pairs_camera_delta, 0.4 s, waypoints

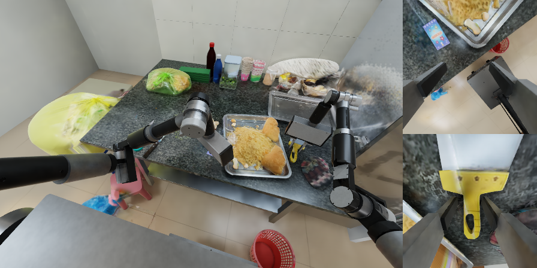R 457 69 794, -2 69 73, 86 38 -33, 34. L 56 87 609, 21 54 81, 59 59 -55, 61. Base. Head 16 50. Camera 658, 0 -66 -75

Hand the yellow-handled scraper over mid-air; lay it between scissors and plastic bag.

R: position x=-1 y=+0 z=+1 rotation rx=-0.4 ry=+0.0 rz=+0.3 grip=-34 | L: position x=+0 y=+0 z=+0 rotation rx=+0.1 ry=+0.1 rz=+0.0 grip=-1 | base forward=+0 left=+0 turn_left=+0.0
